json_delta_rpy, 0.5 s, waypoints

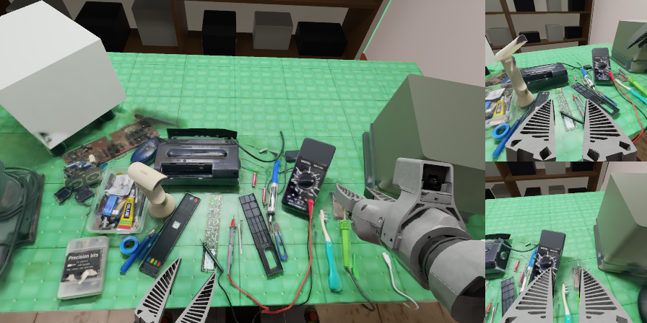R 622 -206 179, 66 -9 -74, -14 -99 0, 50. L 480 104 135, 82 -32 -47, -37 -93 0, 59. Camera 416 44 620, 53 -5 -85, -2 -100 5

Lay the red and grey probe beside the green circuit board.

{"done": true}
